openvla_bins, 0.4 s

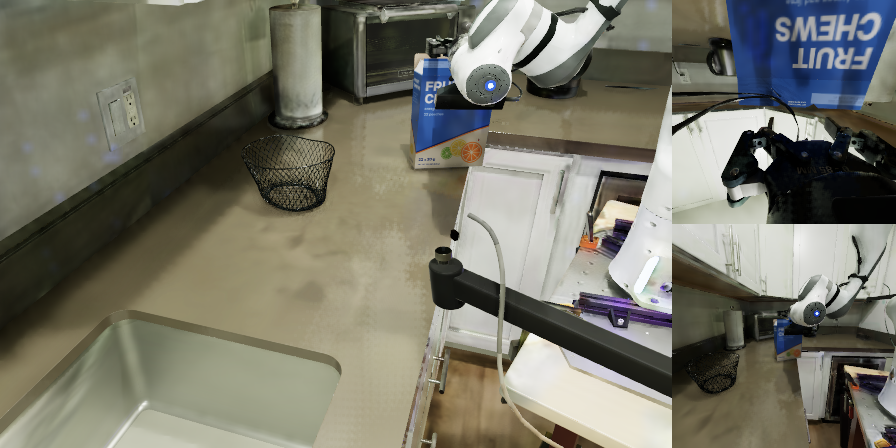R 265 -395 1147, 7 -50 86, -100 -2 7, 88. Camera 540, 0 -86 -52

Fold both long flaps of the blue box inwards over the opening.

126 121 122 67 131 76 255
